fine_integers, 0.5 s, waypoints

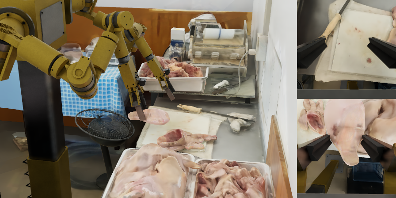R 485 -258 232, 32 3 -95, 8 -100 0, 67. L 540 220 110, 52 2 -85, 12 -99 5, 90. Camera 779 -1714 940, -17 90 -40, 98 19 0
48517,-25815,23246,-30830,-1250,-5002,6742,53973,22043,11021,30004,1977,8496,9003

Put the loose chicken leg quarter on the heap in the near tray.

51486,-40613,25045,-31140,908,-5121,2789,53859,21739,11034,30003,1960,8494,9077
